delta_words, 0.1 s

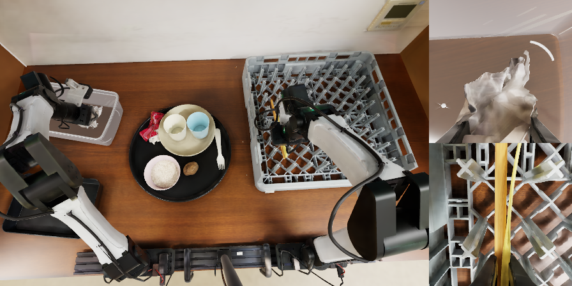R 215 694 292, -1 98 22, 100 0 5, 10. L -443 719 388, 9 93 37, 98 0 -22, 43. Camera 794, 0 93 37, 100 0 0

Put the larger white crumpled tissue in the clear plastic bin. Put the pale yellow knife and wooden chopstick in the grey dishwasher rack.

R right 3 down 34 near 8 tipnear 3 close 10 L right 3 down 23 near 7 tipnear 1 close 23
